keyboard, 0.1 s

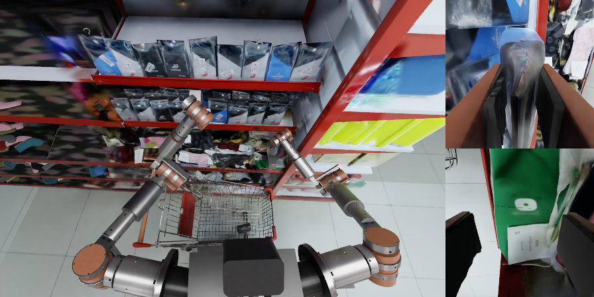R 299 1143 533, 14 99 9, 4 -9 99, 50. L -109 723 576, -1 85 53, -4 53 -85, 18. Camera 1538, 0 88 48, 100 0 0

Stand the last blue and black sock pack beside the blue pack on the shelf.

R> x1 L> d2 f4 w4 x4
